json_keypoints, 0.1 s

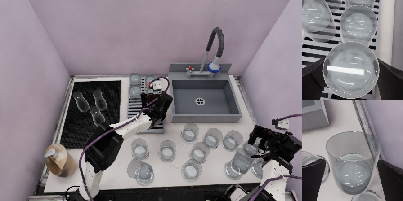R 263 -490 136, 84 -26 -47, -27 -96 4, 85. L 474 27 131, 91 16 -39, 17 -99 0, 70. Camera -85 46 934, 57 -1 -82, 0 -100 1
{"right": {"points": [161.9, -459.0, 192.9, 277.0, -439.5, 133.7, 248.8, -540.2, 138.2]}, "left": {"points": [365.3, 7.8, 177.6, 481.9, -17.5, 130.6, 466.4, 71.4, 130.8]}}

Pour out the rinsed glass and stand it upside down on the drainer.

{"right": {"points": [174.3, -464.4, 187.0, 291.1, -447.8, 130.1, 261.1, -548.0, 135.7]}, "left": {"points": [366.7, 6.9, 155.7, 479.9, -0.1, 109.7, 472.3, 48.2, 109.7]}}
